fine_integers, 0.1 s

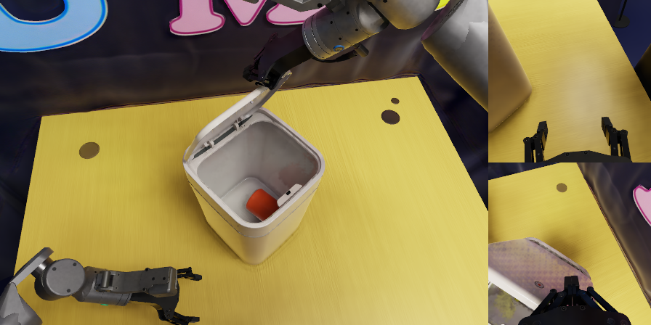R 537 -11 462, 32 58 -75, 93 -34 14, 0. L 270 131 130, -10 -79 -61, -99 13 0, 72. Camera 122 51 891, 51 -7 -86, -13 -99 0
53684,-1087,46168,-21672,-15934,-9302,0,27047,13064,13006,15443,-17672,7637,7203

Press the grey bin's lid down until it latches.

51227,-2494,45256,-21561,-15952,-9175,0,27035,13074,12991,15442,-17680,7615,7240
